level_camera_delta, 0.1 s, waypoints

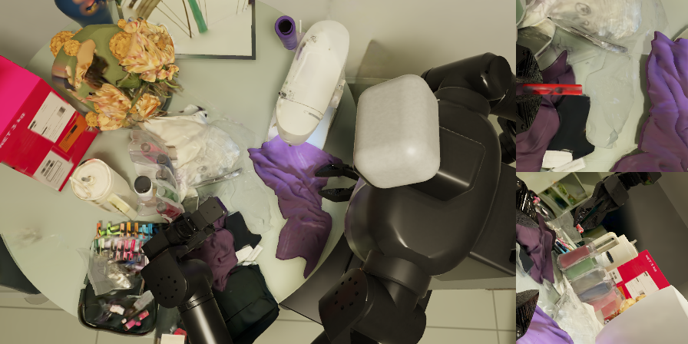R 167 1099 292, -100 4 -6, -3 48 88, 63. L -132 1089 184, 25 91 33, 59 13 -80, 9. Camera 1258, 0 96 28, 100 0 0

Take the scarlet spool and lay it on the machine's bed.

R483503489500500500493 L516498514506516508491
